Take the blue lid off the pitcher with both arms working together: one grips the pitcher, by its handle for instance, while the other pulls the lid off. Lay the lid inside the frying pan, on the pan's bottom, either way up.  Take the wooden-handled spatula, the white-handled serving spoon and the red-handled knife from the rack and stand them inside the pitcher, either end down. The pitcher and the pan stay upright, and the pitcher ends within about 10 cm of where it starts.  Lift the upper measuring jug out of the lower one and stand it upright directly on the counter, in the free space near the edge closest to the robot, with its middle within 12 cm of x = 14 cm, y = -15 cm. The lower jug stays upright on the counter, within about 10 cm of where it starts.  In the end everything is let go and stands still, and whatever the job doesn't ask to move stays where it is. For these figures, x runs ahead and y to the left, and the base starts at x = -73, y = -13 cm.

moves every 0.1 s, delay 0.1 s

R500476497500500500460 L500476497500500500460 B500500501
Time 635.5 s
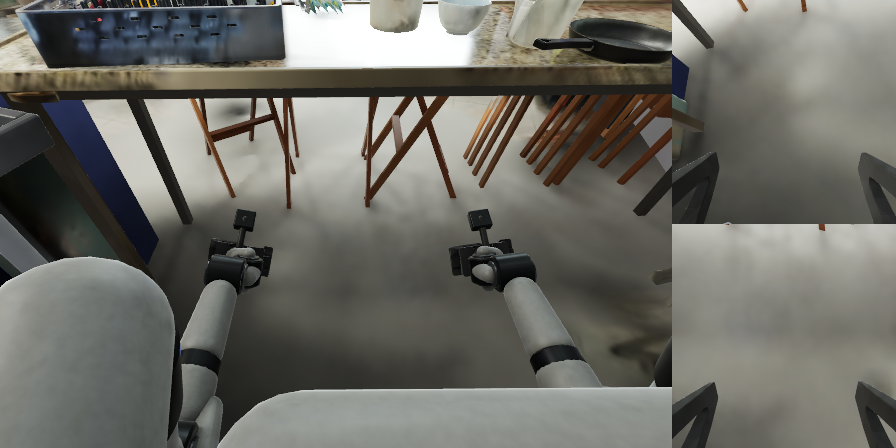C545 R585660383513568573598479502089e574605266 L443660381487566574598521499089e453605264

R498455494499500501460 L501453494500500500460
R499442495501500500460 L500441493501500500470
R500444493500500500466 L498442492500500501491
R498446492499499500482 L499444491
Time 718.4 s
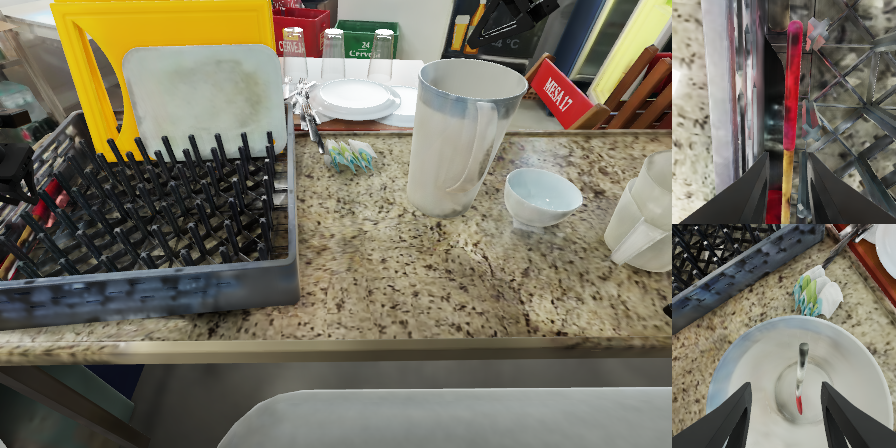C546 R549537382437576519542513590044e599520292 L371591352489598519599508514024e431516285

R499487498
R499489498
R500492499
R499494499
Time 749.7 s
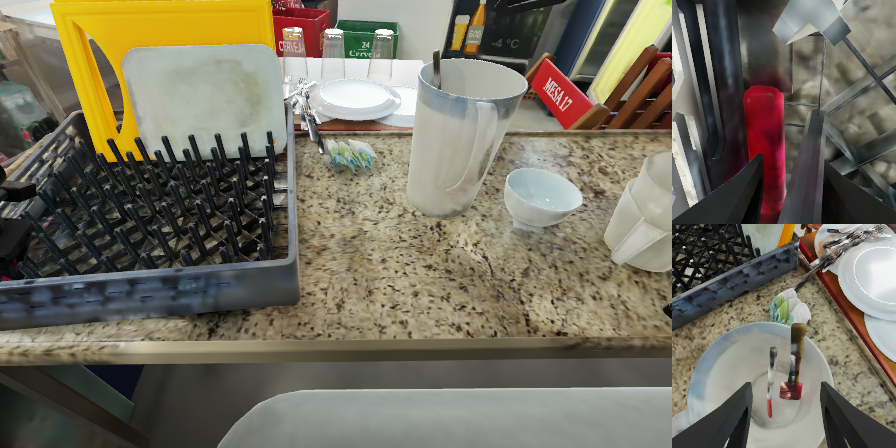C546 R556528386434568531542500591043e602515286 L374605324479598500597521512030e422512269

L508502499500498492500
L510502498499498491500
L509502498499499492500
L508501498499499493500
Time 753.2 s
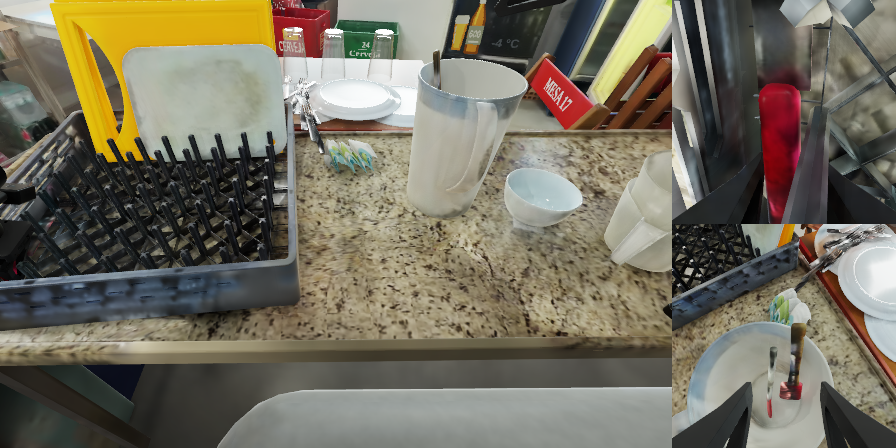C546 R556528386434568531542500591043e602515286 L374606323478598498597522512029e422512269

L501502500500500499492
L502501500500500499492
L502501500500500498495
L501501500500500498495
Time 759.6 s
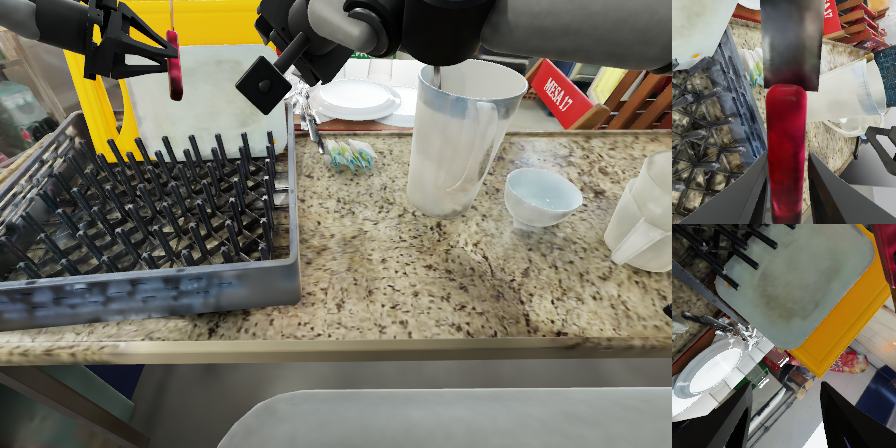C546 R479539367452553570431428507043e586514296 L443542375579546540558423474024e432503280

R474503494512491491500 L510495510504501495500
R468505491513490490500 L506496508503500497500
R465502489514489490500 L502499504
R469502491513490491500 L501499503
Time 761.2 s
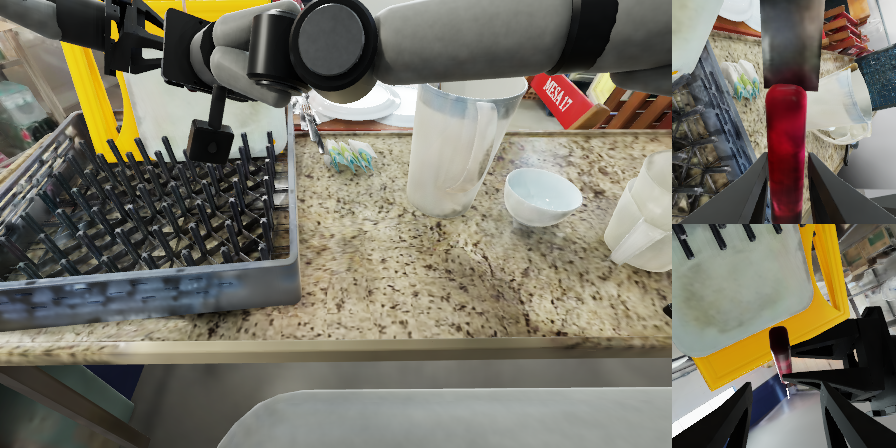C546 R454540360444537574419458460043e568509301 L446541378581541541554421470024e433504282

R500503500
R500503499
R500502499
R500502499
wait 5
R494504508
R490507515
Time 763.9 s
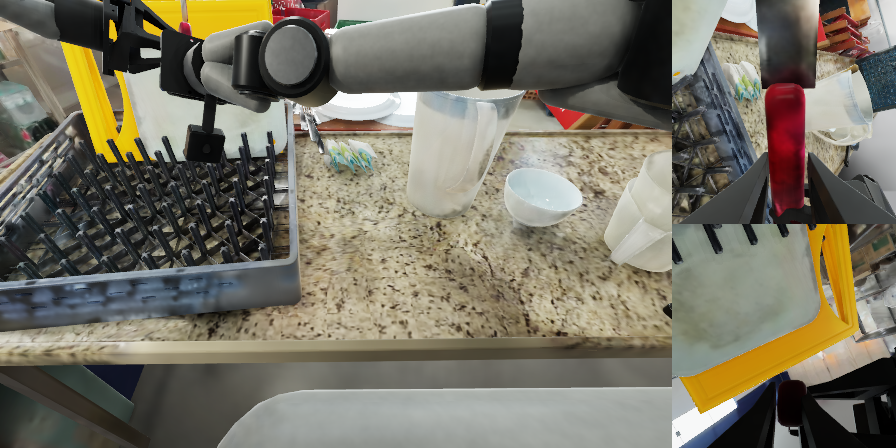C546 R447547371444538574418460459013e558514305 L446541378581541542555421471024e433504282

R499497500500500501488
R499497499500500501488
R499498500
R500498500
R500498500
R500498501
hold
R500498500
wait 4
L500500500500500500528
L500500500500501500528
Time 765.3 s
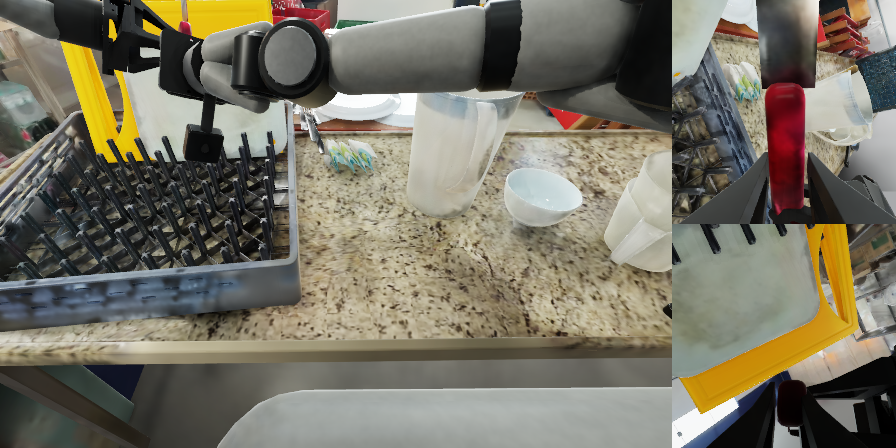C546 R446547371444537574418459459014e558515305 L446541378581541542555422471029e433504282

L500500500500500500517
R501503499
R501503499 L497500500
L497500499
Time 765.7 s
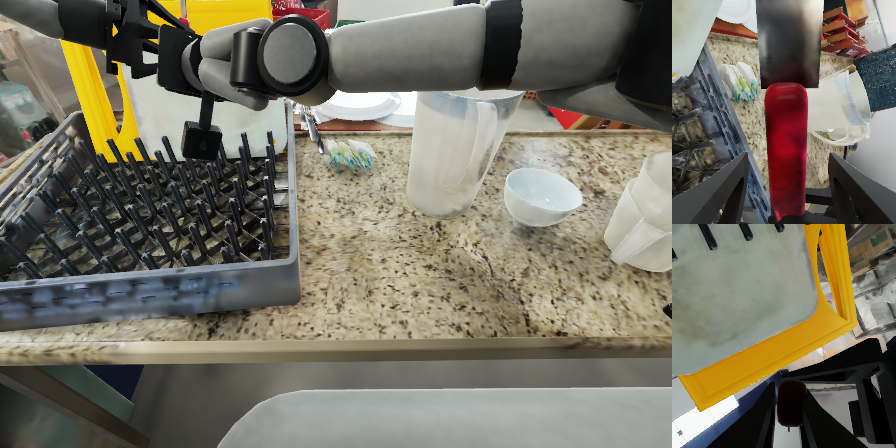C546 R446546371444537574419459459014e558515305 L447540378582540542554421470050e433504282

hold
L495497498
L493496497
R502498500499501500490 L486492491
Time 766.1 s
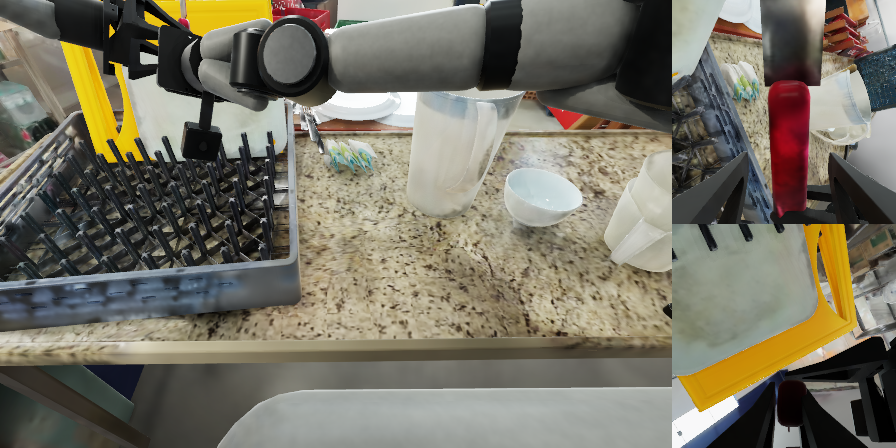C546 R446546371444537574419459459014e558515305 L446541378582540541554421470050e433504281

R504497500498501501490 L480488487501500502500
R512492500494504504490 L475490480501498506500
R520485502492507507490 L477489476501498508500
R526478503490509510490 L479491473502498511500
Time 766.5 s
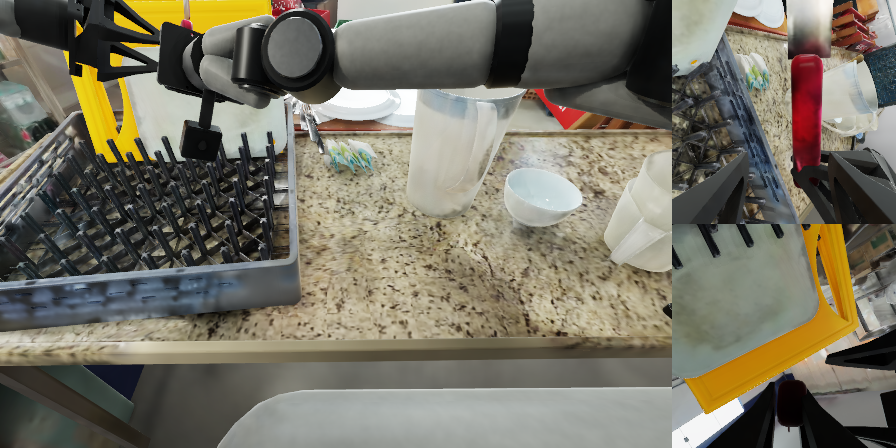C546 R448545369444539573419455463014e560514305 L438540371579545542558424471050e430502276

R531479503488510511490 L480492472504497513500
R533478503487511511490 L481492473504497513500
R533478503487511511490 L481491474504497512500
R532478502487510511490 L486493481503498509500
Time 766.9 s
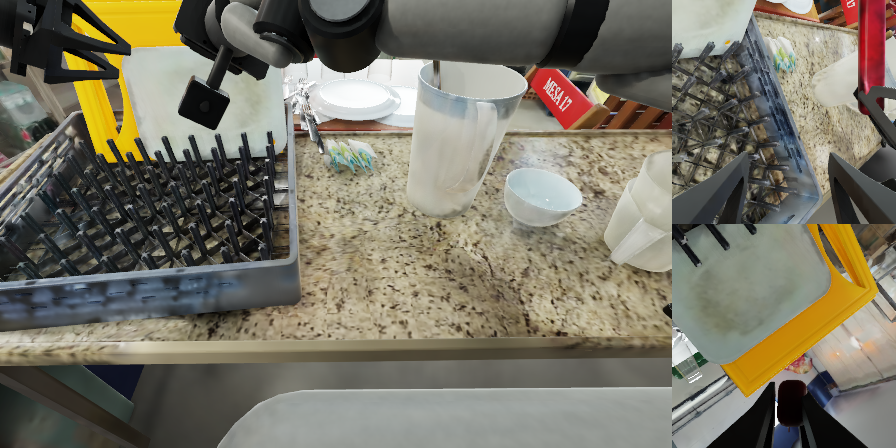C546 R459535369448543573424438482014e570513303 L430539360568557545572437472050e426497262

R532479502487510511490 L491494488502499505500
R532479502487511511490 L496496495501500503500
R532479501487511511490 L500498499
R531479500487510511490
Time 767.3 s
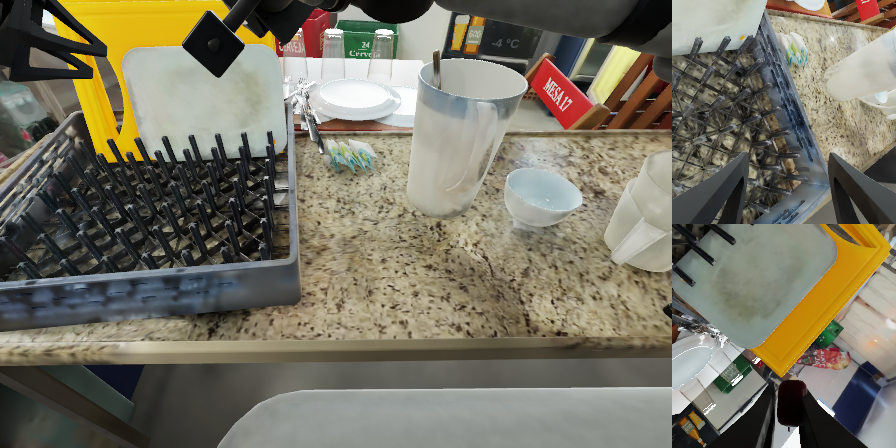C546 R470526369450549572434425505014e578513300 L427537355564560547576441472050e425496255

R531480501487510511490
R531480501486510511490
R531480500486510511490
R531479500487510511490
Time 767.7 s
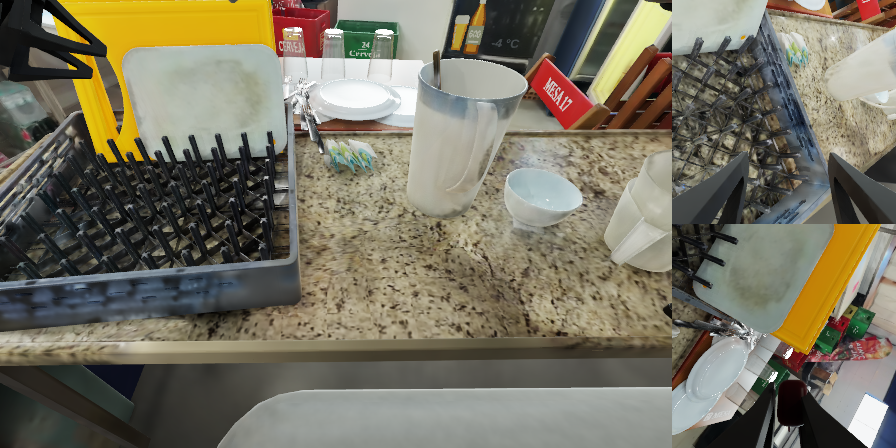C546 R482517368451554568449419528014e585512297 L427537355564560547576442472050e425496255

R531480500487510511490
R530480500487510511490
R530480499487510511490
R529480499487509511490
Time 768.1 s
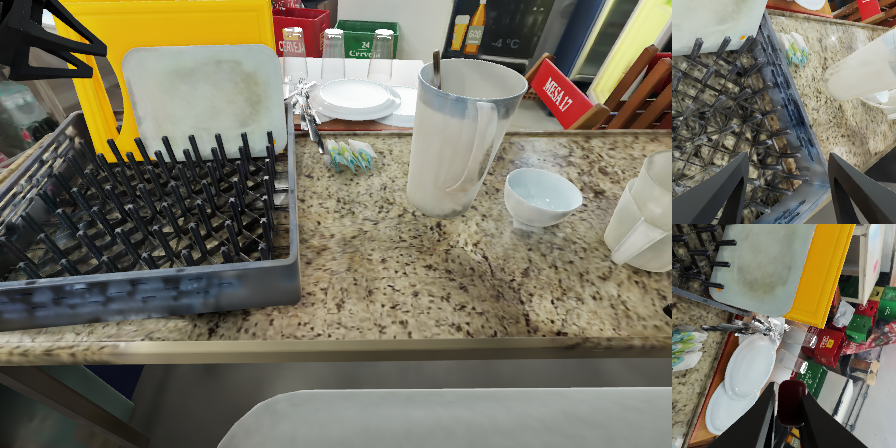C546 R494508368451559565467419549014e590511295 L427537355564560547576442471050e425496255

R530479499487509510490
R530479500487510511490
R531478501487511511490
R531478500487510511490
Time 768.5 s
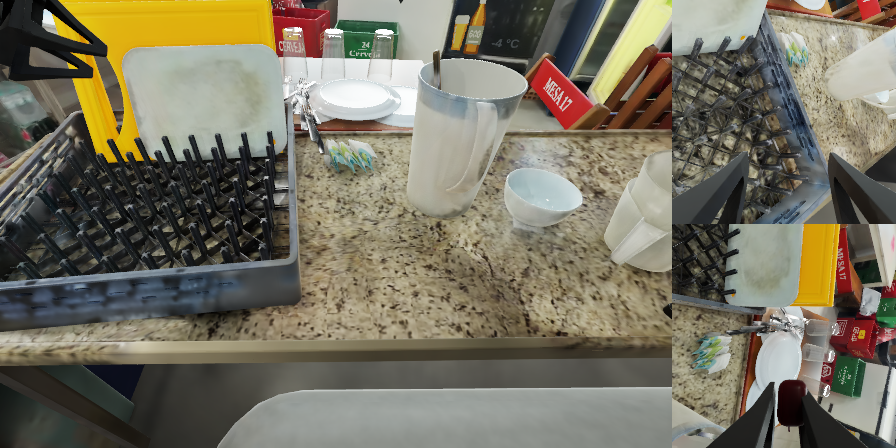C546 R505499367450562560486426566014e593510292 L427537355564560547576442471050e425496255

R530479500486510511490
R530476499487510511490
R529475498487510511490
R529474498488510511490
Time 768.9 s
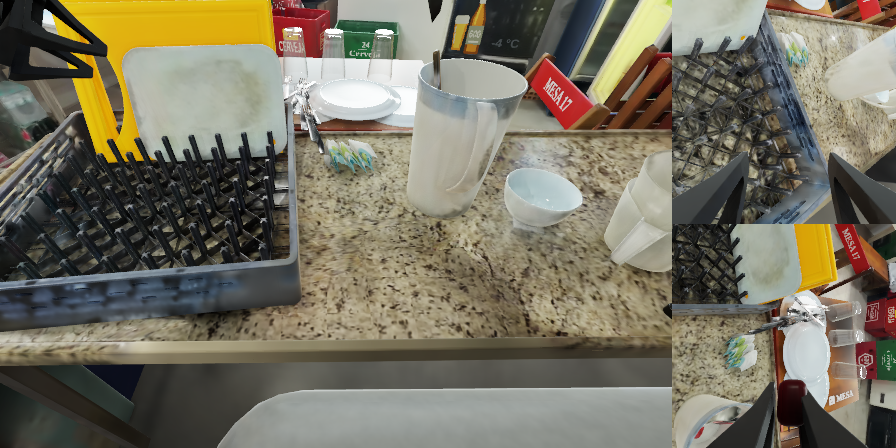C546 R517492367448566554507441580014e594507290 L427537355564560547576442471050e425496255

R529474498488510512490
R527475498488509511490
R524477498490508510490
R517482497493506507490
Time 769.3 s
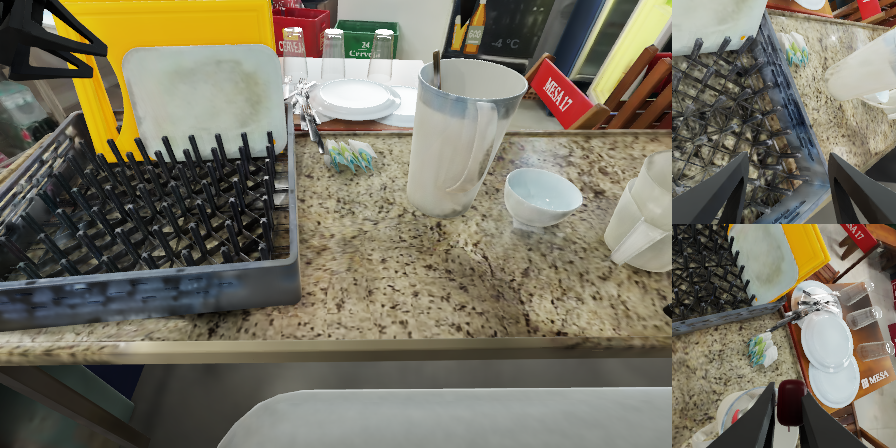C546 R528483367445567549526458587014e593502288 L427537355564560547576442471050e425496255

R513485496494504506490
R512487497494504505490
R511489498495503505490
R508490498496502504490
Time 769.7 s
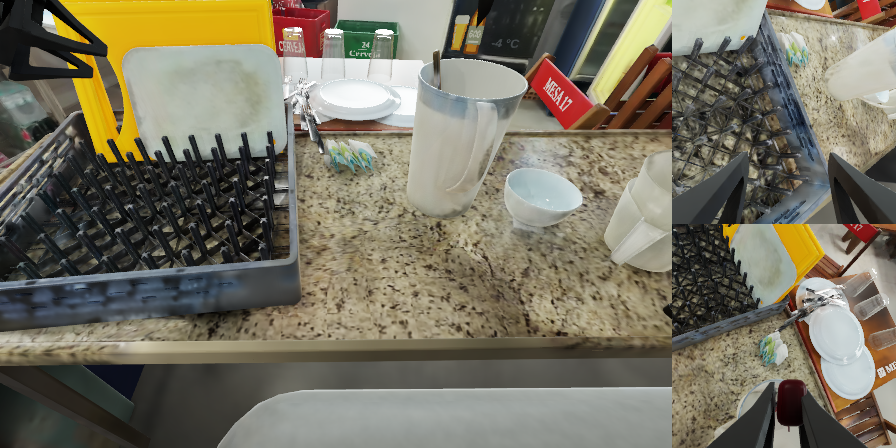C546 R534478366442567547535468588014e592498285 L427537355564560547576442471050e425496255

R507493499496502503490e497486489
R505494499498502502490e498486488
R505491498500502502490
R508488499499503503490
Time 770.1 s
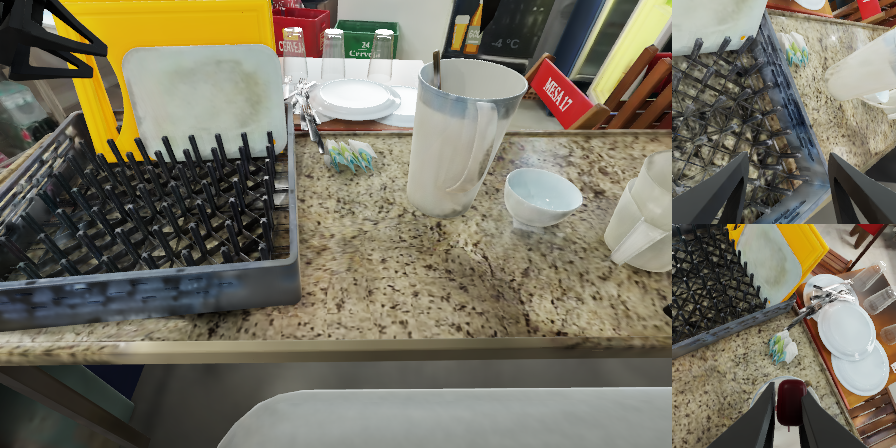C546 R535477366441568545538474589014e591494283 L427537355564560547576442471050e425496255

R508491499498503503490
R505493498498501503490
R502496499e498493494
R501498500e498493495
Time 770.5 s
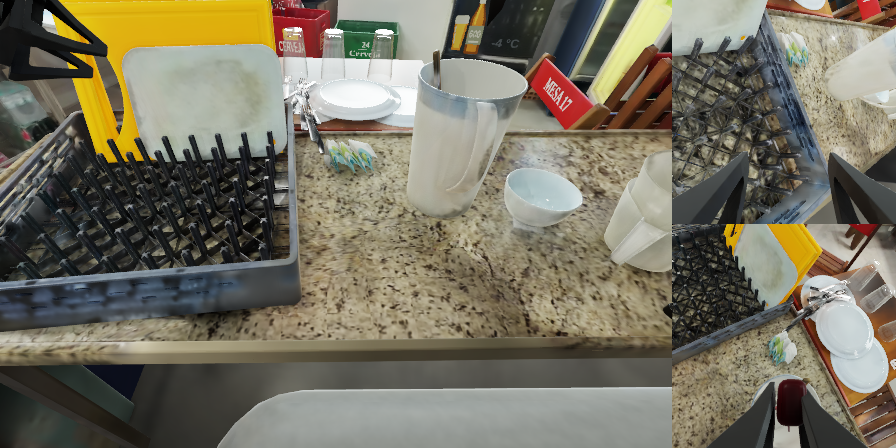C546 R538475366440566545541477588014e591493281 L427537355564560547576442471050e425496255

R500496499
R501494499
R502495500
R501497500
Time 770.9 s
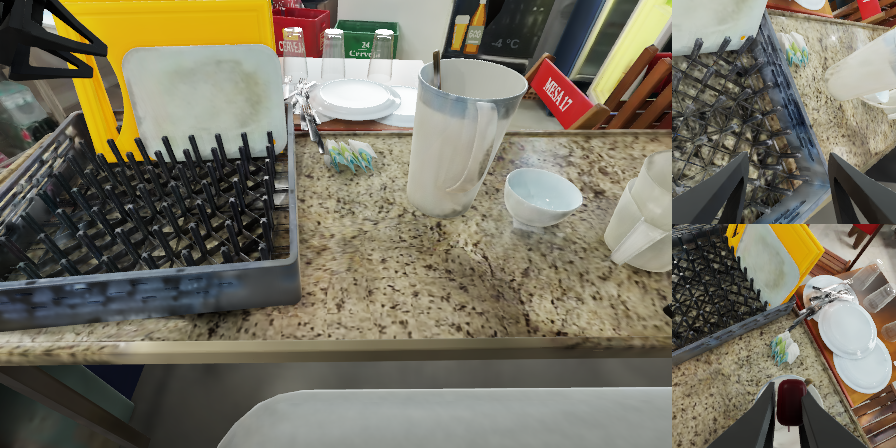C546 R538475366440567544541478589014e590492280 L427537355564560547576442471050e425496255

R501498500
hold
hold
hold
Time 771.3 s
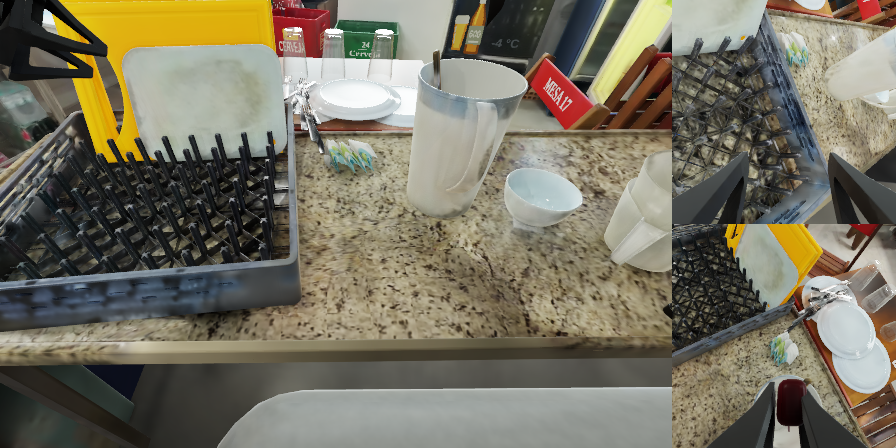C546 R538474366440566545541477588014e591492280 L427537355564560547576442471050e425496255

hold
R500514502499500500490
R501529503498501500490
R501533503497500500490
R504537506495501501490
R504537506496501501490
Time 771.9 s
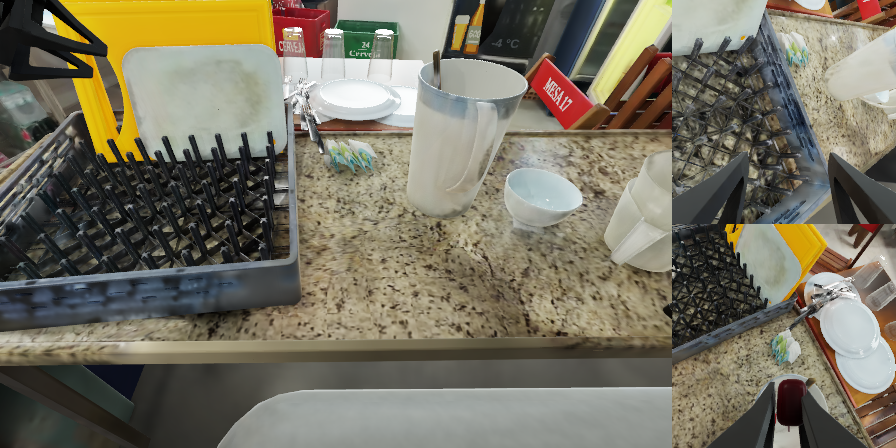C546 R538482366440567544541478588014e595496281 L427537355564560547576442471050e425496255

R501532503
R502534505496500500490
R503536506496500501490
R502533505496500501490
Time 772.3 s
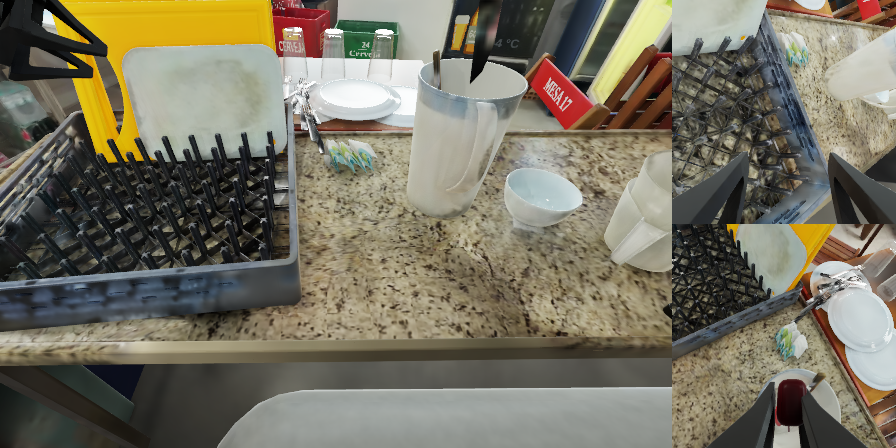C546 R538495368440568542542482589014e599503283 L427537355564560547576442471050e425496255

R502534506495500501490
R502535507495500501490
R501531505496500501490
R502534506495500501490
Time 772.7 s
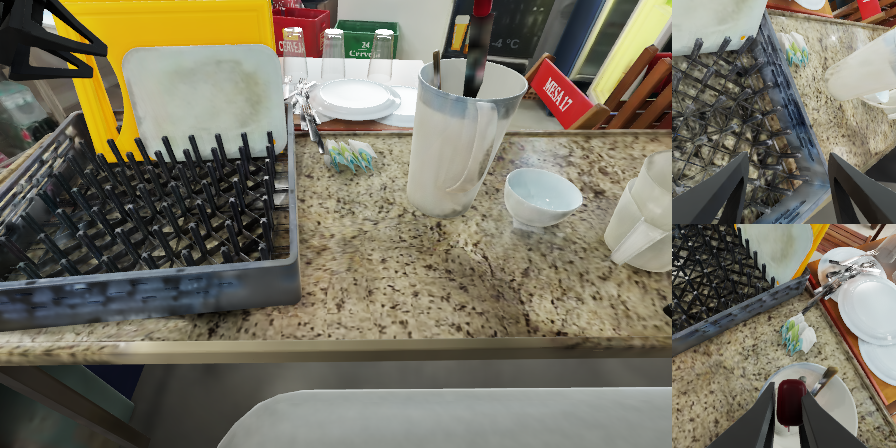C546 R539508371439569539543487590014e602509285 L427537355564560547576442471050e425496255

R501535507495500501490
R500532506496500501490
R500533505496499501490
R499536505495499501490
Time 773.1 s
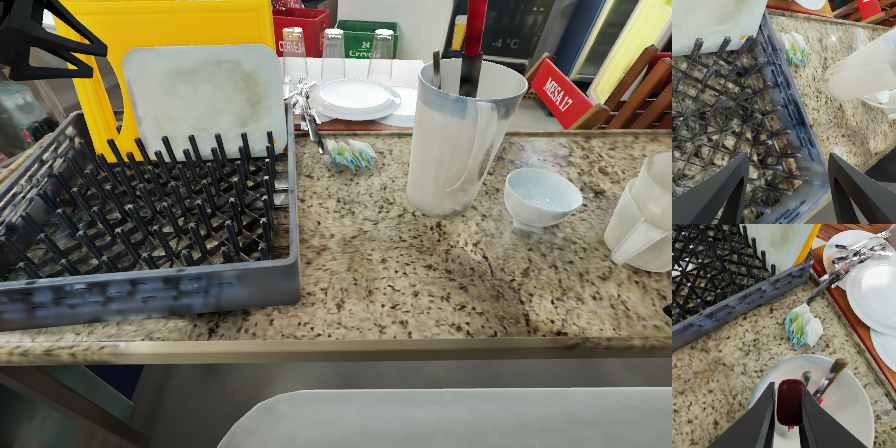C546 R540520374438570536543492590014e603515286 L427537355564560547576442471050e425496255

R501533505495500500490
R500532504496499500490
R500531505497499501490
R500528503
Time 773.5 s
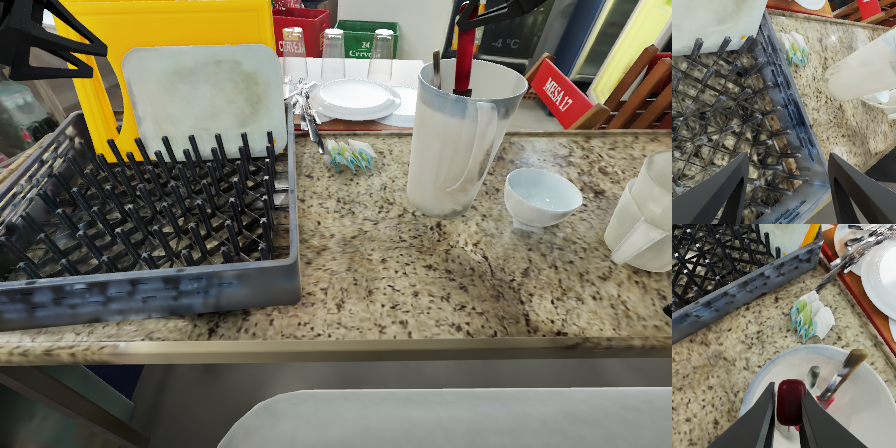C546 R541532376438572531543498590014e604521287 L427537355564560547576442471050e425496255

R499527501
R498523499
R499522498
R499519498
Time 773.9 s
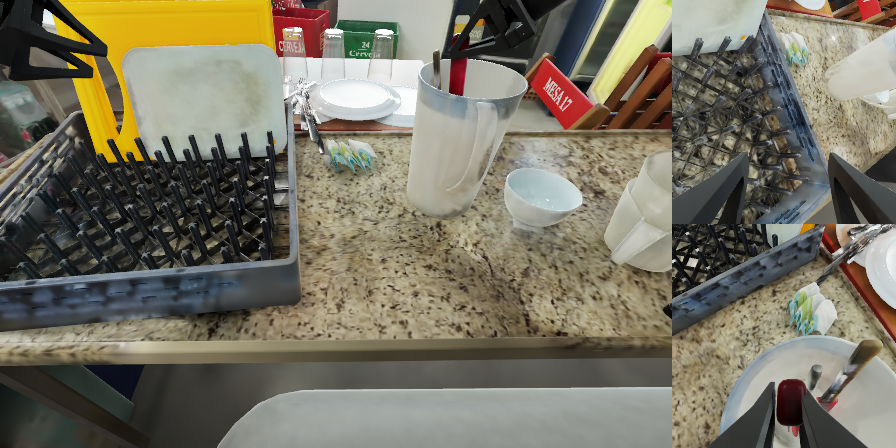C546 R541542377438572531543499590014e605526288 L427537355564560547576442471050e425496255

R498517498
R498512498
R498508498
R498504499499499500516
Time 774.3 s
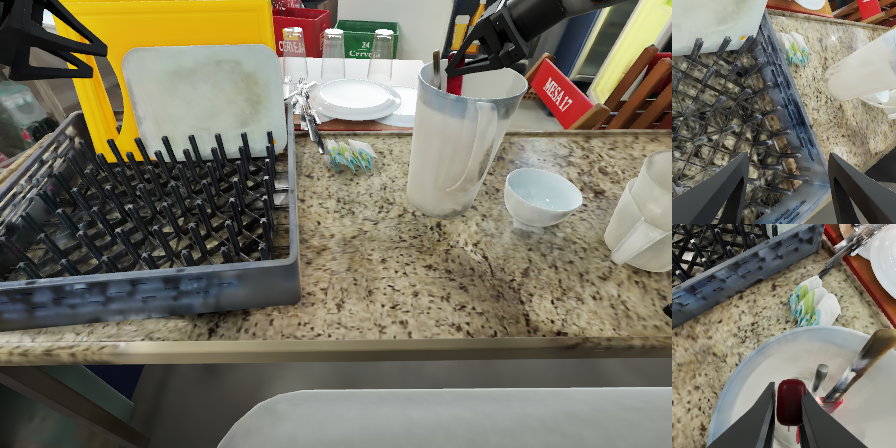C546 R541547377438572531543499590014e606528287 L427537355564560547576442471050e425496255

R498503498500500500516
R498501498500500500514
R498503498
R499502499
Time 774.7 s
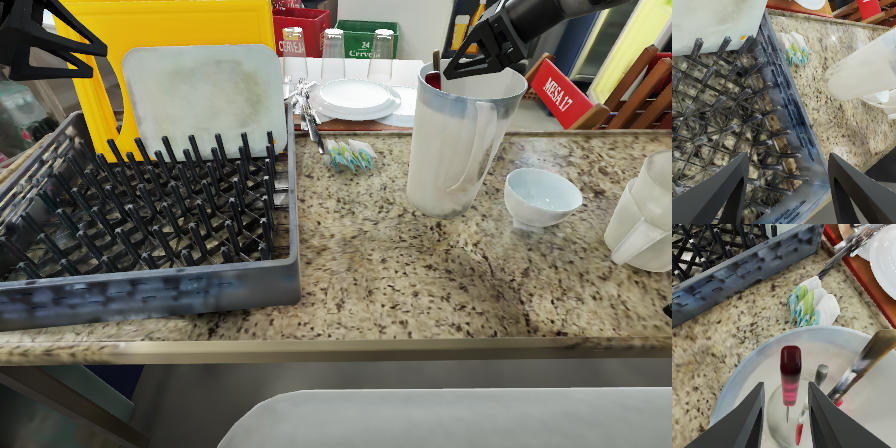C546 R541547377438572531543498590028e606529287 L427537355564560547576442471050e425496255

R499502499
R499502498
R500501499
hold
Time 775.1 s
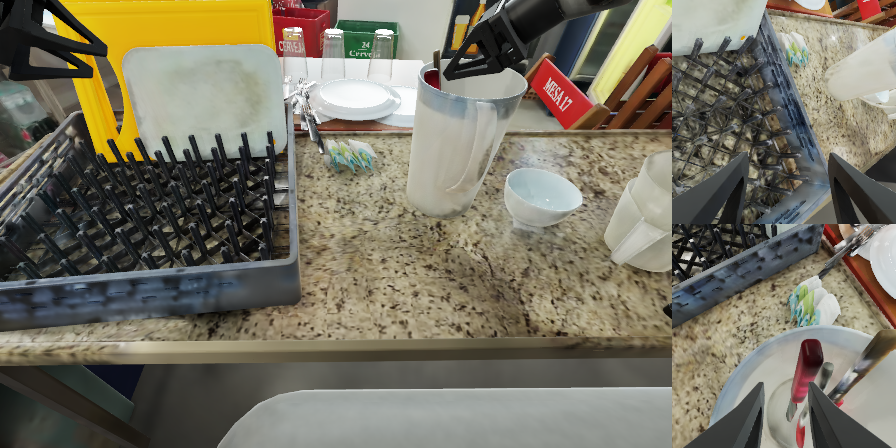C546 R541547377438572531543498590028e607529287 L427537355564560547576442471050e425496255

R503493497
R507487496
R513477495500500500517
R515468494500500500517
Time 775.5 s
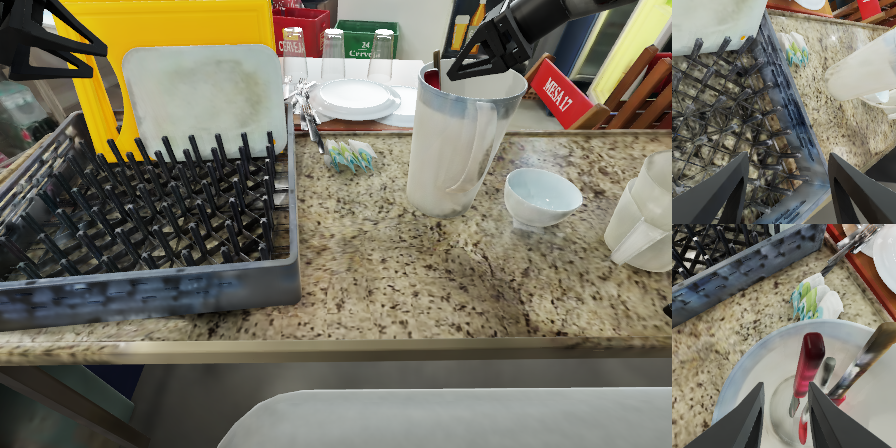C546 R542546376437572529542500591032e607528286 L427537355564560547576442471050e425496255

R515459495501501500509
R515458496
R510468497
R507476498
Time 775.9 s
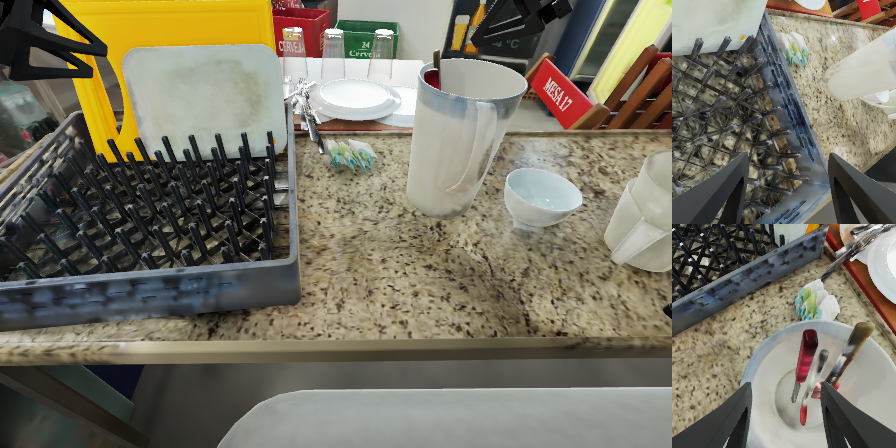C546 R546533373436572529542501591044e607521284 L427537355564560547576442471050e425496255

R505488500
R504495501
R503498501
R503498501
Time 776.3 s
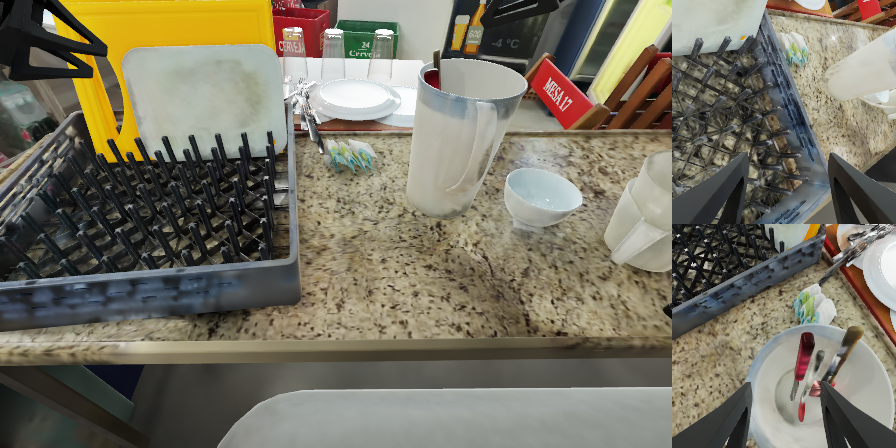C546 R547529373437572529542500591044e607518283 L427537355564560547576442471050e425496255

R503498501
R503498501
R502498501
R502498500
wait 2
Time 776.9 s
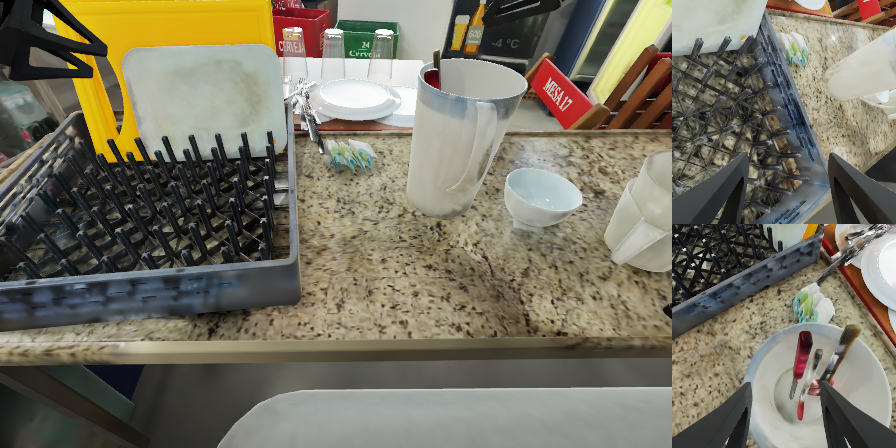C546 R548528373437572530542500591044e607517283 L427537355564560547576442471050e425496255

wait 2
R513497493499501494500
R527495486498502488500
R531491484499503487500
R530490484500503488500
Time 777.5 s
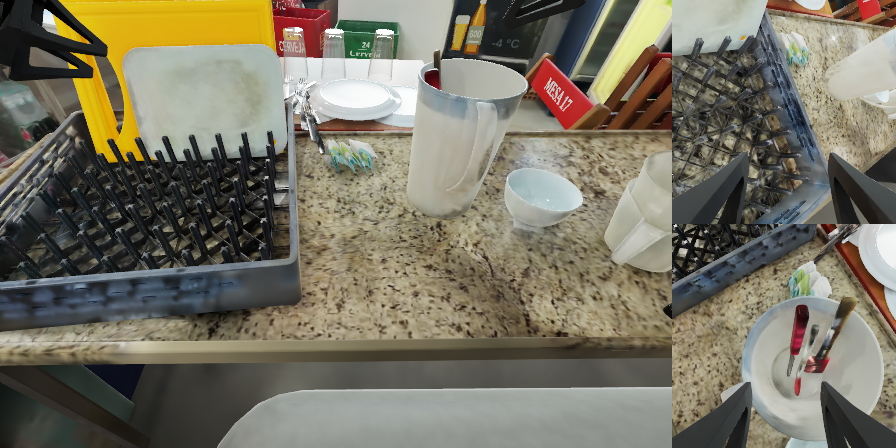C546 R555528370445578529545498589044e608513279 L427537355564560547576442471050e425496255

R529494482498502487500
R528494484498502487500
R528493484499502488500
R529495482499502489500
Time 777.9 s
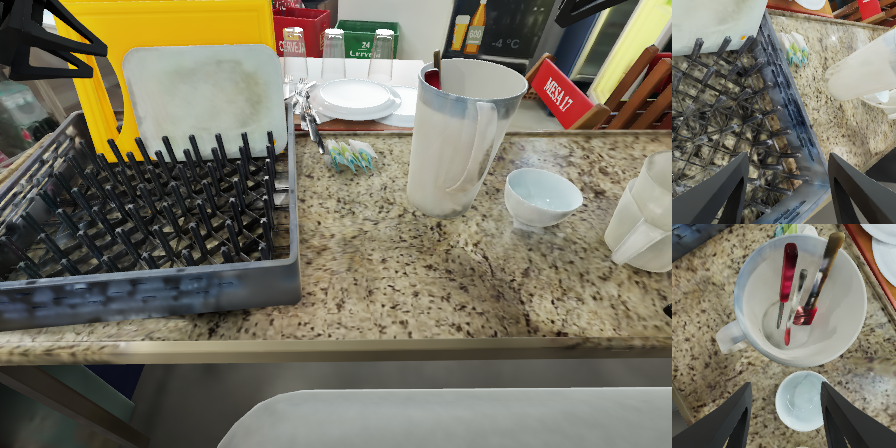C546 R568526364461588529548492588044e609506271 L427537355564560547576442471050e425496255

R528497483499501490500
R527502483500501493491
R527507482500500495491
R529511482500500496495
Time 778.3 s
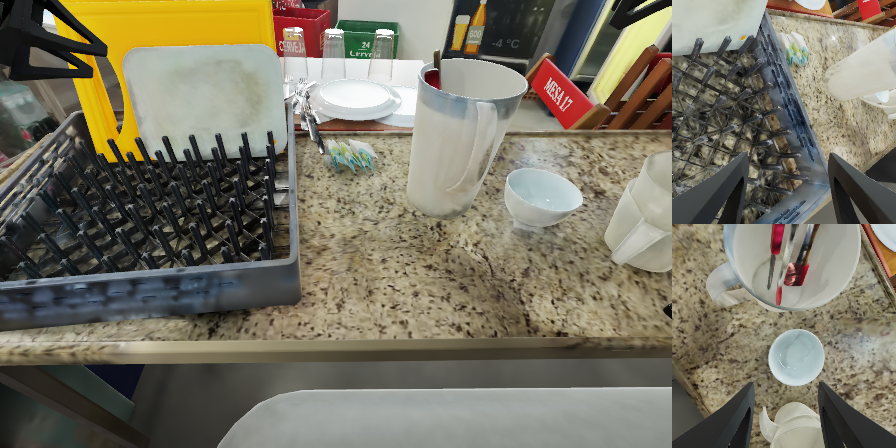C546 R580524357473592530548486587038e610502262 L427537355564560547576442471050e425496255

R529516483
R527520482
R528520482500500500500
R518512488
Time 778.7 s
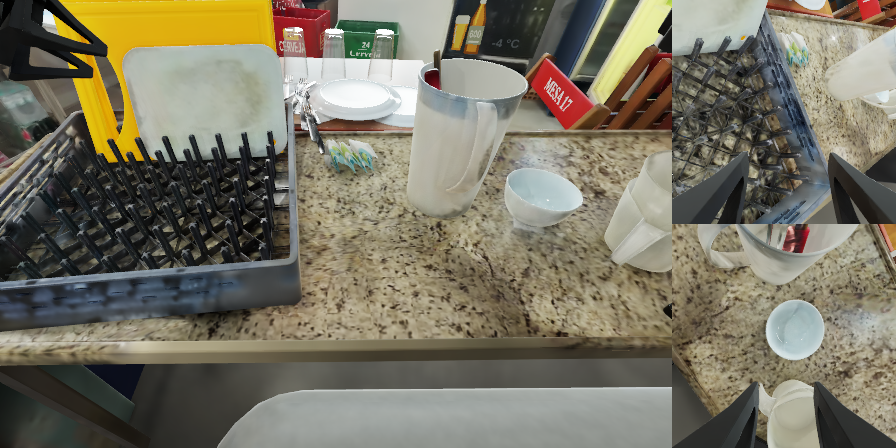C546 R591529350476592530548484587035e612500250 L427537355564560547576442471050e425496255

R518512488501500500500
R519516486
R528520481
R518512488
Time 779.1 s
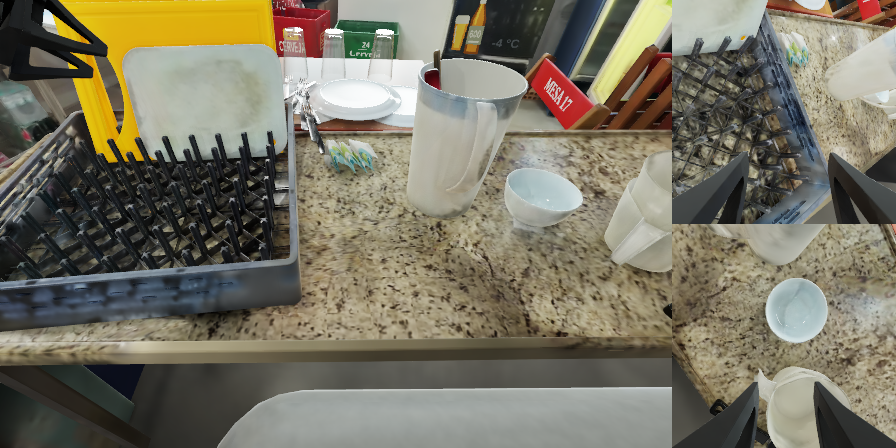C546 R600535344476592531547483587035e612498240 L427537355564561547576442471050e425496255

R517510489501500500500
R520514487
R528519482
R519511489501501500500
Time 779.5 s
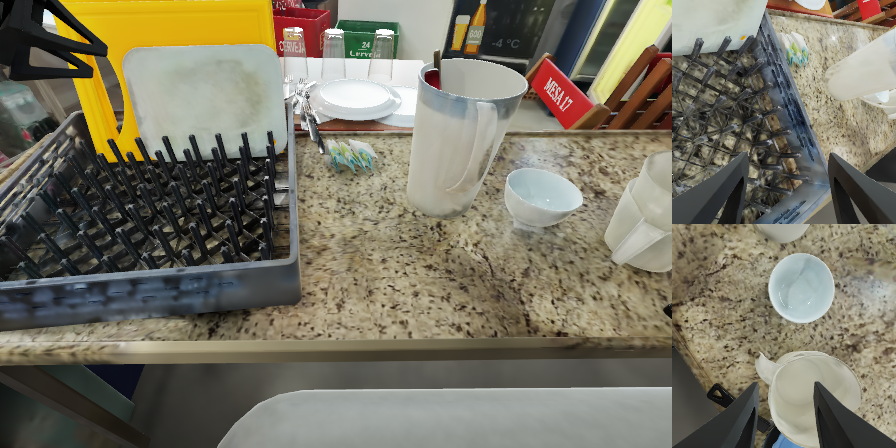C546 R608540339476592531546482587035e610497234 L427537355564561547576442471050e425496255

R518510490
R521514486
R529518482501500501500
R519511489
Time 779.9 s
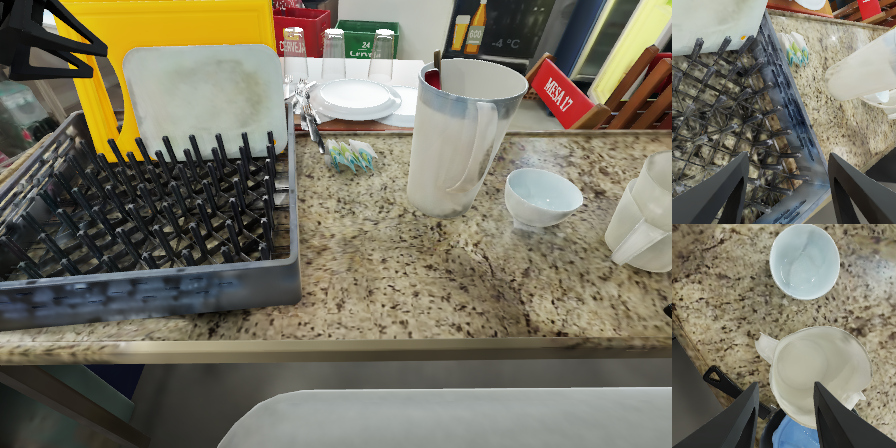C546 R617545333476592532545481587035e609496229 L427537355564561547576442471050e425496255

R515508492
R514509492
R516512490
R514510491
